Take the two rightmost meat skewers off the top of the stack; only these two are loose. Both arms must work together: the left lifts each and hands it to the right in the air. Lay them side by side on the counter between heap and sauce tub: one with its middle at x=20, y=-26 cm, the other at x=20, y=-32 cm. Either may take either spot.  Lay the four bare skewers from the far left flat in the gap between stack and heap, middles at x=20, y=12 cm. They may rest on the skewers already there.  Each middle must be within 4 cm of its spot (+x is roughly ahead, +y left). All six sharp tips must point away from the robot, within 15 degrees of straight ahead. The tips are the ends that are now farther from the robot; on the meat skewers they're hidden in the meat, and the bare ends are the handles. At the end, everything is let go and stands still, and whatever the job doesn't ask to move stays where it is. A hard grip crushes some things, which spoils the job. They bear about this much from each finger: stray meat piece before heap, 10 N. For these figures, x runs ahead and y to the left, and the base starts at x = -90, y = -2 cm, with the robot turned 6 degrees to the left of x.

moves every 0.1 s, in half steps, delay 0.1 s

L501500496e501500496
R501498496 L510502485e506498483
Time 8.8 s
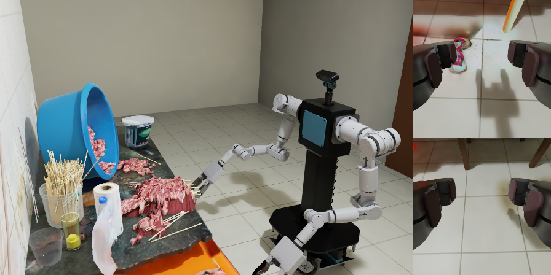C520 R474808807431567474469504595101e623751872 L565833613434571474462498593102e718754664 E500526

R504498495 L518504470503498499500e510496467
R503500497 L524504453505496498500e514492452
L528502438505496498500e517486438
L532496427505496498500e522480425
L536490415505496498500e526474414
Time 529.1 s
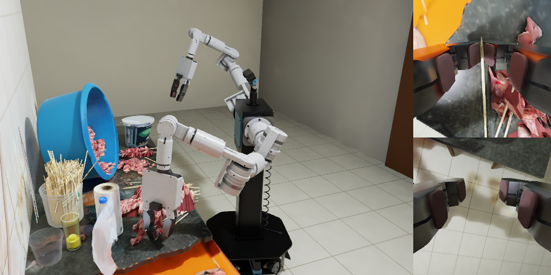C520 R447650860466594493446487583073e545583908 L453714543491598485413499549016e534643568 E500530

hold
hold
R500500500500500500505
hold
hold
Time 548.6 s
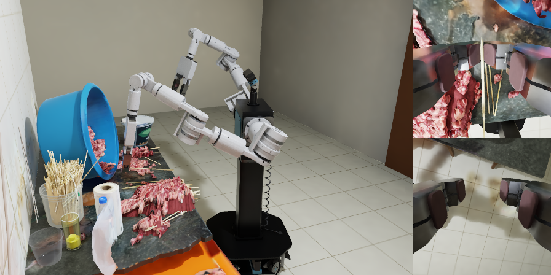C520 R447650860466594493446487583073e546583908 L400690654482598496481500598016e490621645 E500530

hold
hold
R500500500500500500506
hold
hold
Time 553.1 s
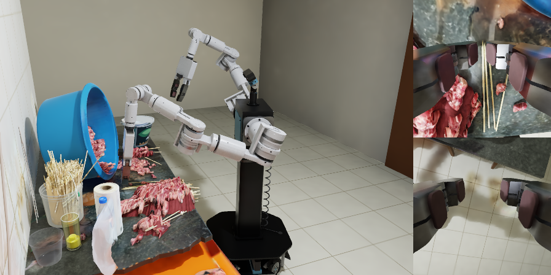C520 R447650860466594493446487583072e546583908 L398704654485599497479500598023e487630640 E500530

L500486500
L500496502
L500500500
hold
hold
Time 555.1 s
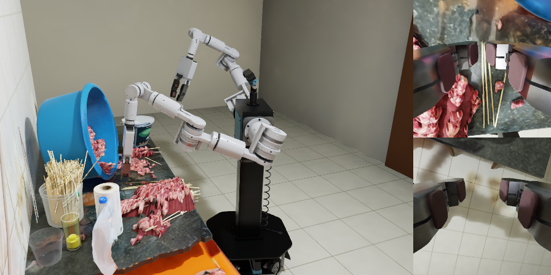C520 R447650860466594493446487583067e546583908 L398702654485599497479500598025e487629643 E500530

R500500500500500500505
hold
hold
hold
R500500500500500500506
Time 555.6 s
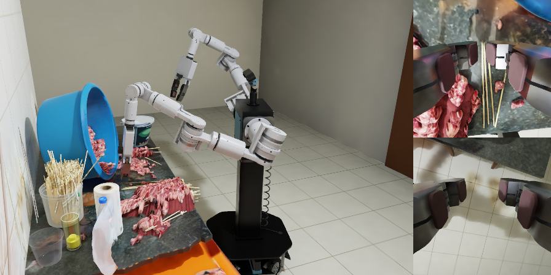C520 R447650860466594493446487583073e546583908 L398702654485599497479500598023e487629643 E500530

hold
hold
hold
hold
hold
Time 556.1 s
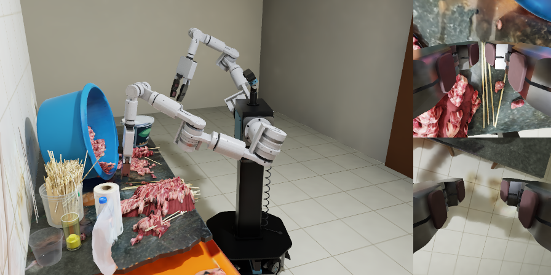C520 R447650860466594493446487583072e546583908 L398702654485599497479500598025e487629643 E500530

hold
R500500500500500500505
hold
hold
hold
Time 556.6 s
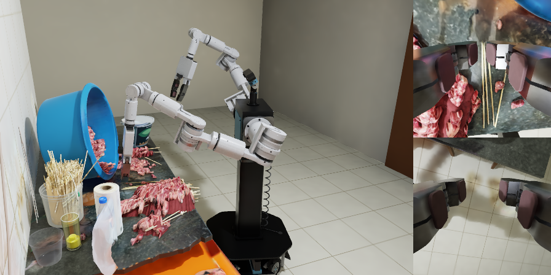C520 R447650860466594493446487583069e546583908 L398702654485599497479500598025e487629643 E500530

hold
hold
hold
hold
hold
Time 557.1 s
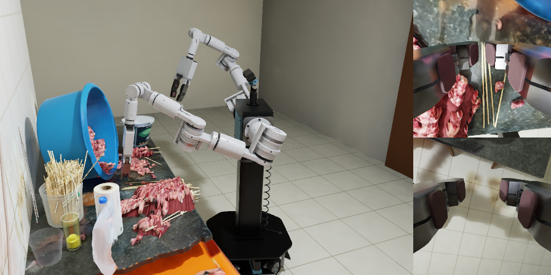C520 R447650860466594493446487583073e546583908 L398702654485599497479500598024e487629643 E500530

hold
hold
R500500500500500500505
hold
hold
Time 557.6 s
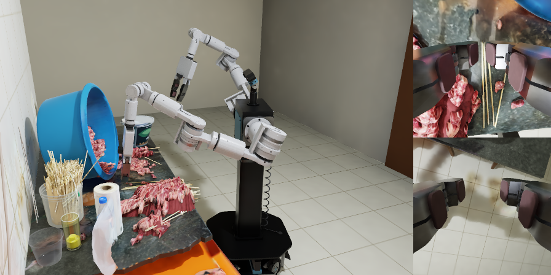C520 R447650860466594493446487583069e546583908 L398702654485599497479500598025e487629643 E500530

hold
R500500500500500500506
hold
hold
hold
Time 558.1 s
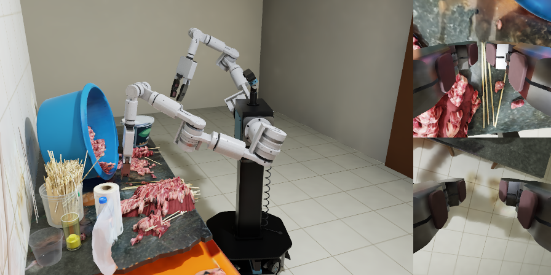C520 R447650860466594493446487583069e546583908 L398702654485599497479500598024e487629643 E500530

hold
hold
hold
hold
hold
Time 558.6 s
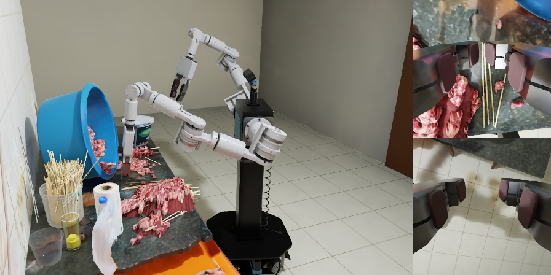C520 R447650860466594493446487583073e546583908 L398702654485599497479500598024e487629643 E500530

hold
hold
R500500500500500500505
hold
hold
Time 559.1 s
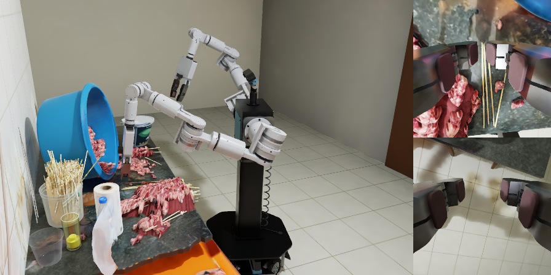C520 R447650860466594493446487583070e546583908 L398702654485599497479500598025e487629643 E500530

hold
R500500500500500500505
L514464475496508502500e507482478
L541400426492522503500e524454431
L547386415494524504500e531446424
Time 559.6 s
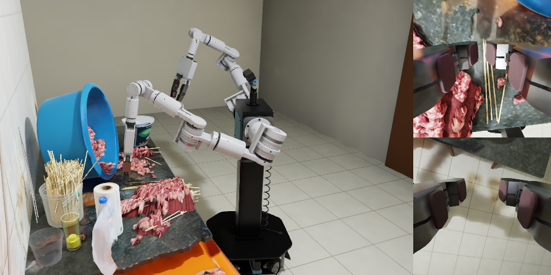C520 R447650860466594493446487583069e546583908 L403693648484599495488503599023e488626639 E500530

L523440453498510504500e518470461
L503484488
hold
R500500500500500500505
hold
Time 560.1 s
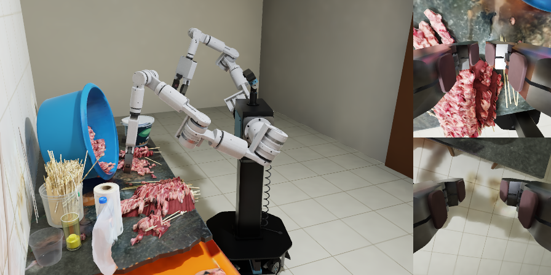C520 R447650860466594493446487583072e545583908 L406685641482598495491504600025e492621631 E500530

hold
hold
R500500500500500500506
hold
hold
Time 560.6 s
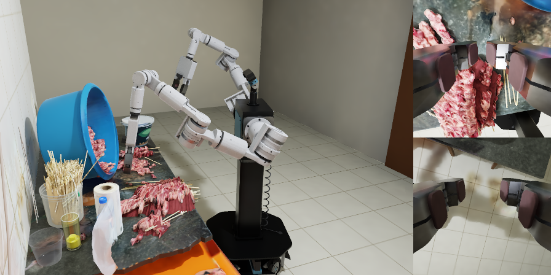C520 R447650860466594493446487583068e545583908 L406685641482598495491504600024e492621631 E500530

hold
hold
hold
hold
hold
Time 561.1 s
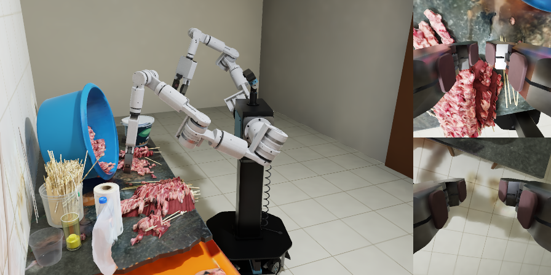C520 R447650860466594493446487583071e545583908 L406685641482598495491504600023e492621631 E500530

hold
hold
hold
R500500500500500500506
hold
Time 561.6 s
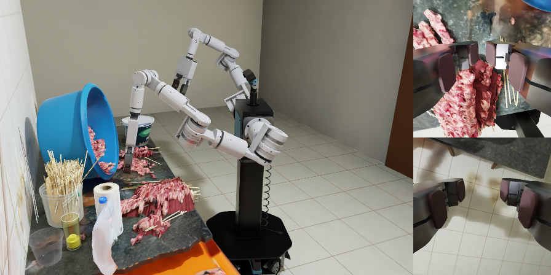C520 R447650860466594493446487583073e545583908 L406685641482598495492504600025e492621631 E500530

hold
hold
hold
hold
hold
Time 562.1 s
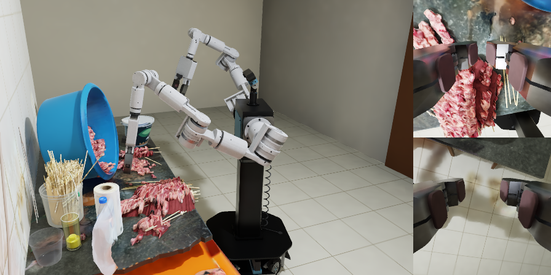C520 R447650860466594493446487583068e545583908 L406685641482598495492504600024e492621631 E500530

hold
hold
hold
hold
R500500500498500500505
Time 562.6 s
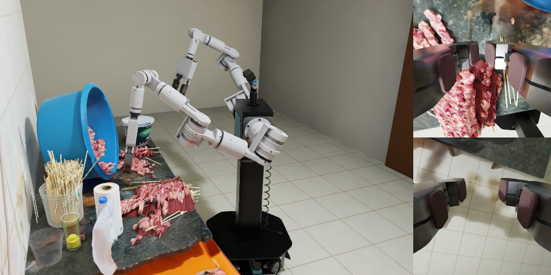C520 R447650860466594493446487583073e545583908 L406685641482598495492504600024e492621631 E500530

hold
hold
hold
R500500500500500500505
hold
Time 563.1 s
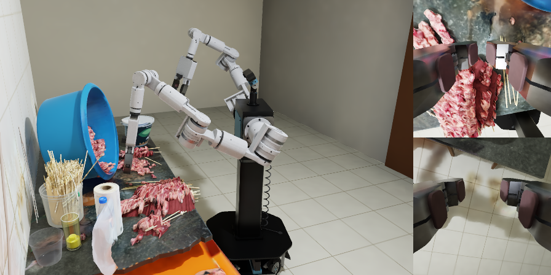C520 R447650860466594493446487583072e545583908 L406685641482598495492504600025e492621631 E500530

hold
hold
hold
hold
hold
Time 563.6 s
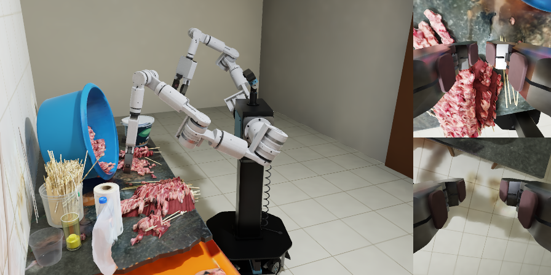C520 R447650860466594493446487583067e545583908 L406685641482598495492504600023e492621629 E500530

R500500500500500500506 L502502494500502500500e500500496
L506504476500510500500e504506472
L511506451502518500500e510512443
L519508427504524500500e520518413
L528510410504530502500e531526390
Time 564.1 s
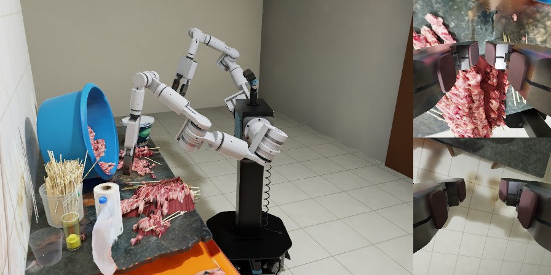C520 R447650860466594493446487583073e546583908 L407686633481598498505503600025e495624618 E500530

L537510392504534506500e546538373
L548512381501536510500e563548362
L560512372499536512500e579554363
L572512368495536514500e592558372
L580512371493534516500e604562382
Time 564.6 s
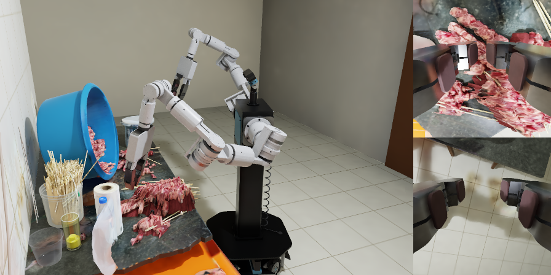C520 R447650860466594493446487583072e546583908 L421688602472596505539506592025e512635587 E500530

L586512377489530515500e611562397
L589512385487524515500e612558415
L584510401485522513500e605554433
L575510421487516511500e589544452
L558508444490512507500e568532468
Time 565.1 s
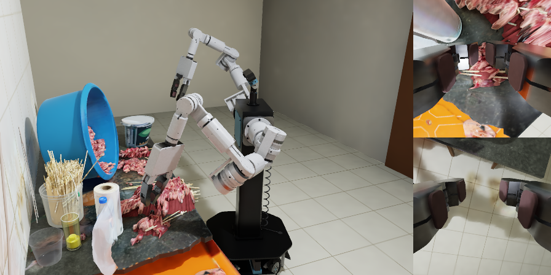C520 R447650860466594493446487583068e545583908 L443691575461592501558523578024e536648566 E500530

R500500500500500500505 L536504466494506504500e541518483
L515502487e516508493
hold
hold
R500500500500500500505
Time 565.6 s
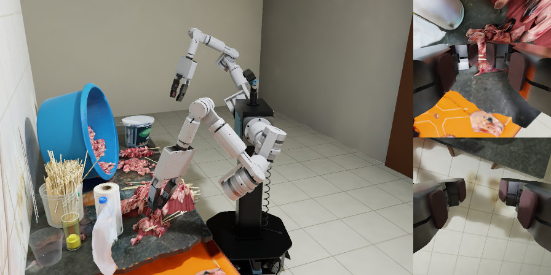C520 R447650860466594493446487583073e545583908 L448692570460592500559526576025e544652563 E500530

hold
hold
R500500500500500500505
hold
hold
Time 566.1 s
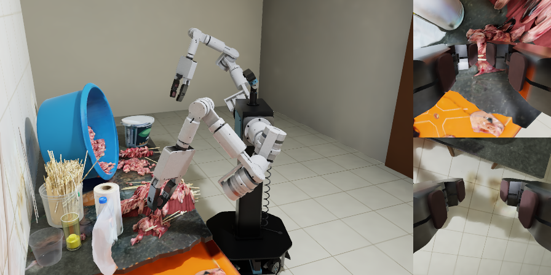C520 R447650860466594493446487583069e545583908 L448692571460592500559526576023e544652563 E500530

hold
R500500500500500500505
hold
hold
hold
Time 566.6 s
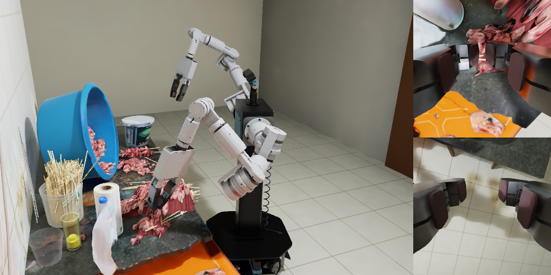C520 R447650860466594493446487583068e545583908 L448692571460592500559526576025e544652563 E500530

R500500500500500500505
hold
hold
hold
L498502500500500500540
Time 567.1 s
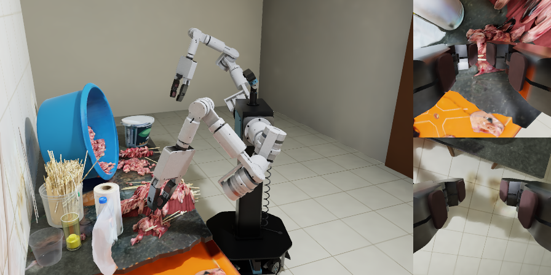C520 R447650860466594493446487583073e545583908 L448692571460592500559526576025e544652563 E500530

L500506500500500500540
L502510500500500500540
R500500500500500500505 L500510500500500500537
L500508500500500500519
L500506500
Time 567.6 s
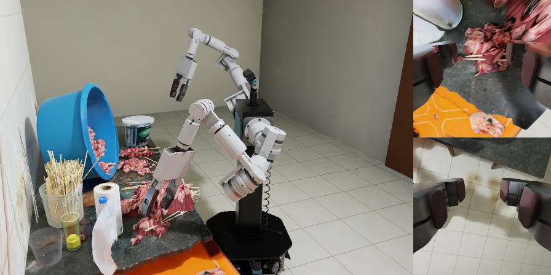C520 R447650860466594493446487583069e545583908 L448694571460592499559526576101e544653563 E500530

L498504500
R500500500500500500506 L498504500
L500504500
L500506500
L500506500
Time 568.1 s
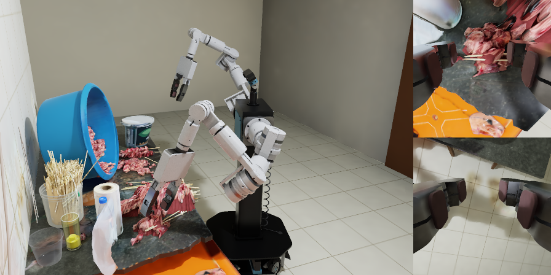C520 R447650860466594493446487583071e545583908 L448695571460592500560526576101e545654562 E500530

L500504500
L500504500
L500506500
R500500500500500500505 L500506500
L500504500
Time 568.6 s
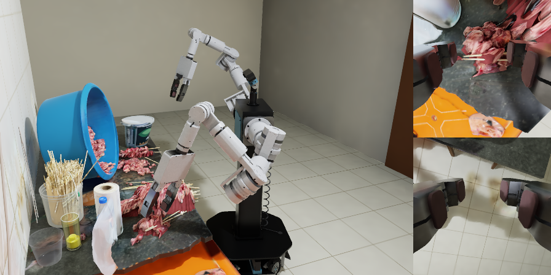C520 R447650860466594493446487583073e545583908 L448696571460592499559526576101e546654562 E500530

L500504500
hold
R500500500500500500506
hold
hold
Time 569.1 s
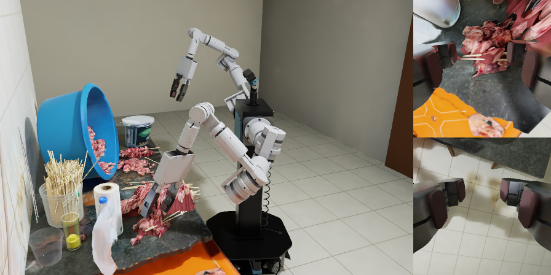C520 R447650860466594493446487583068e545583908 L448697571460592499559526576101e546655562 E500530

hold
hold
hold
hold
R500500500500500500505
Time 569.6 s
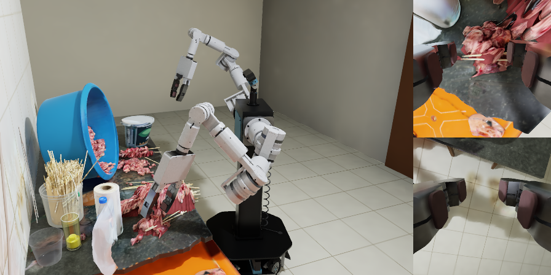C520 R447650860466594493446487583072e545583908 L448697571460592499559526576101e546655562 E500530

hold
hold
hold
R500500500500500500505
hold
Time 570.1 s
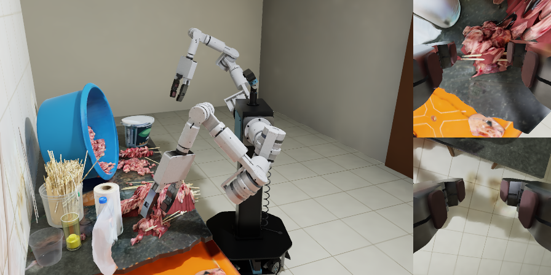C520 R447650860466594493446487583072e545583908 L448697571460592499559526576101e546655562 E500530

hold
hold
hold
hold
hold
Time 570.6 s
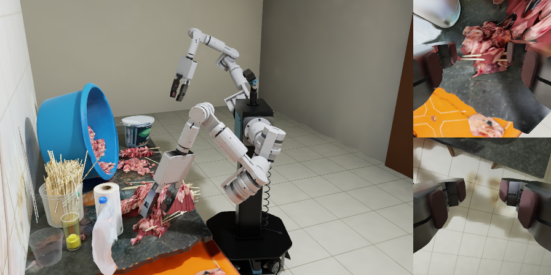C520 R447650860466594493446487583067e545583908 L448697571460592499559526576101e546655562 E500530

R500500498500500500505
hold
hold
hold
R500500500500500500505
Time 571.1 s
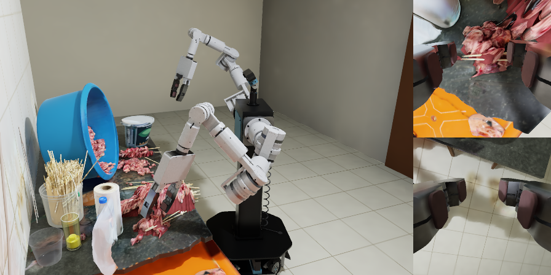C520 R447650860466594493446487583073e545583908 L448697571460592499559526576101e546655562 E500530

hold
hold
hold
hold
hold
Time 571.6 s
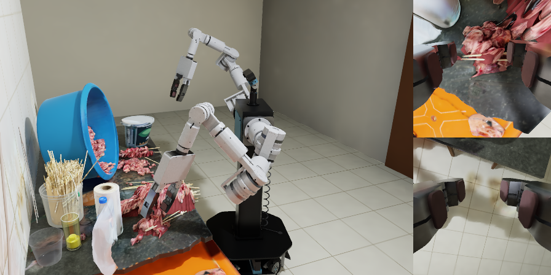C520 R447650860466594493446487583071e545583908 L448697571460592499559526576101e546655562 E500530

hold
R500500500500500500505
hold
hold
hold
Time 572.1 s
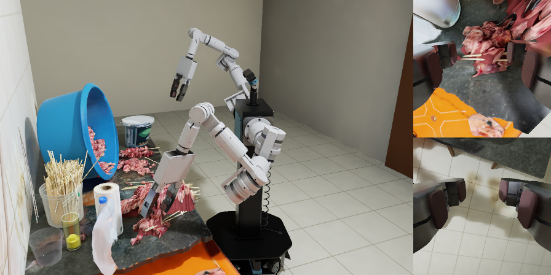C520 R447650860466594493446487583068e545583908 L448697571460592499559526576101e546655562 E500530

R500500500500500500505
hold
hold
hold
R500500500500500500506
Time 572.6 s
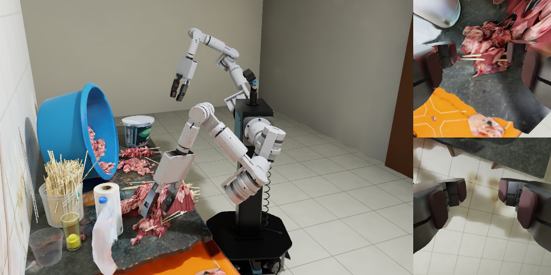C520 R447650860466594493446487583072e545583908 L448697571460592499559526576101e546655562 E500530

hold
hold
hold
hold
hold
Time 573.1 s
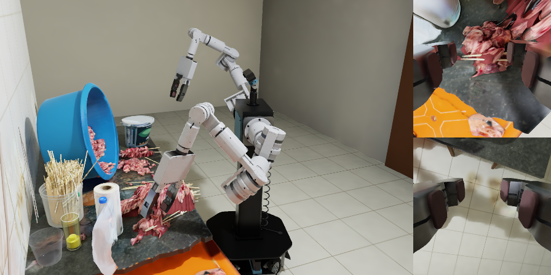C520 R447650860466594493446487583071e545583908 L448697571460592499559526576101e546655562 E500530

hold
R500500500500500500505
hold
hold
hold
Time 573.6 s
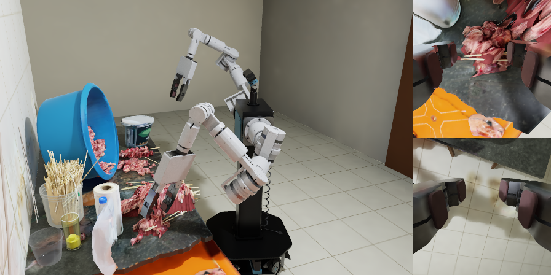C520 R447650860466594493446487583068e545583908 L448697571460592499559526576101e546655562 E500530

R500500500500500500505
hold
hold
hold
R500500500500500500505
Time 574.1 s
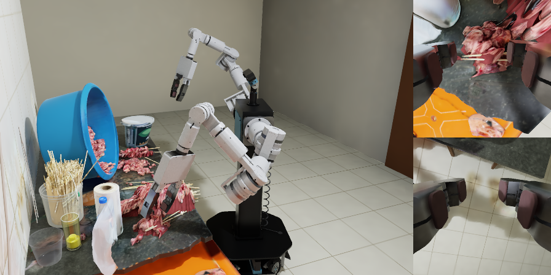C520 R447650860466594493446487583073e545583908 L448697571460592499559526576101e546655562 E500530

hold
hold
hold
hold
hold
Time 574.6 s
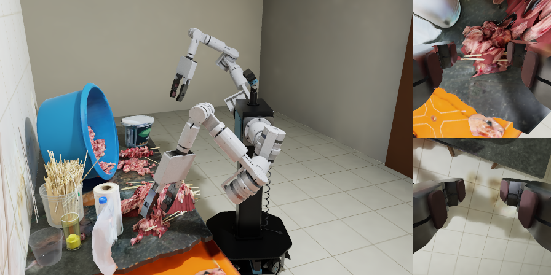C520 R447650860466594493446487583070e545583908 L448697571460592499559526576101e546655562 E500530

hold
R500500500500500500506 L498512502
L500524504
L502530504
L502528506
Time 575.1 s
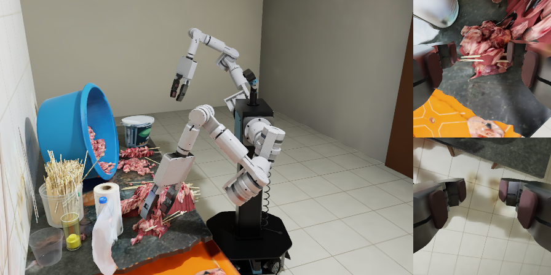C520 R447650860466594493446487583069e545583908 L447700571460592499559527576101e548656561 E500530

L500522504
L502518500
L502518500
L500512500
L500508500
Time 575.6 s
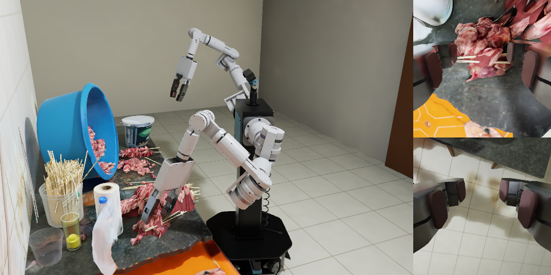C520 R447650860466594493446487583073e545583908 L447705572460592500559526576101e550658561 E500530

L508504495
L517504487
R500500500500500500505 L519502483
L517502485
L508492493
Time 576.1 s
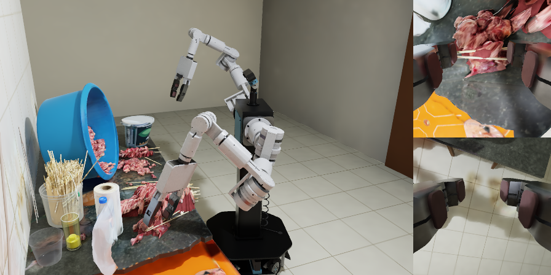C520 R447650860466594493446487583069e546583908 L450706569460591500559527576101e552659560 E500530

L500484500
R500500500500500500505 L498478502
L498470502
L498470502
L498470500
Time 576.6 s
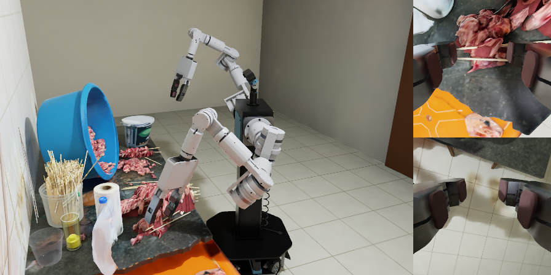C520 R447650860466594493446487583071e545583908 L451701569460592499559526576101e550657561 E500530

L498470500
L498470502
L498482502
R500500500500500500505 L498494500
hold
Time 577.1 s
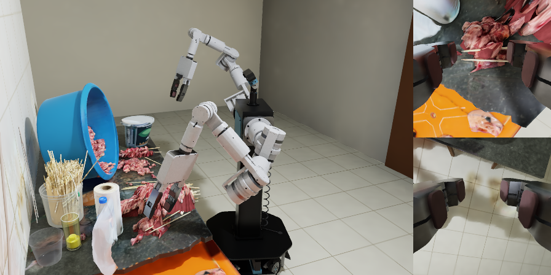C520 R447650860466594493446487583072e545583908 L451696569460592500559526576101e547655561 E500530

hold
hold
R500502500500500500505
hold
hold
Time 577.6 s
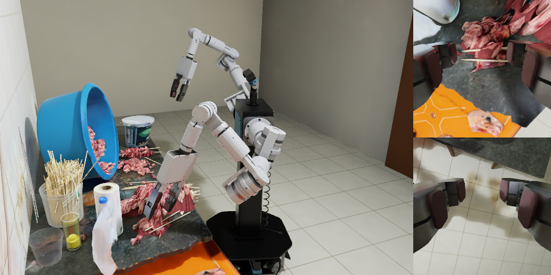C520 R447650860466594493446487583067e545583908 L451696569460592500559526576101e547655561 E500530

hold
R500500500500500500505
hold
hold
R500500500500500500505
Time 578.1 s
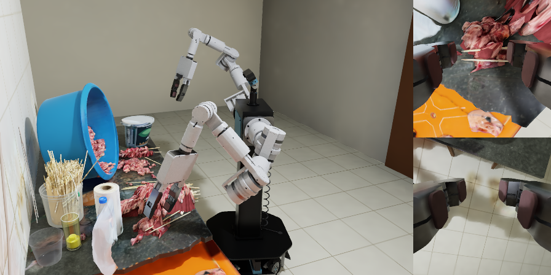C520 R447650860466594493446487583073e545583908 L451696569460592500559526576101e547655561 E500530

hold
hold
hold
R500500500500500500505
hold
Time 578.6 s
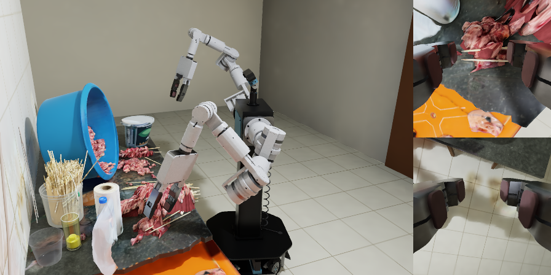C520 R447650860466594493446487583072e545583908 L451696569460592500559526576101e547655561 E500530

hold
hold
R500500500500500500505
hold
hold
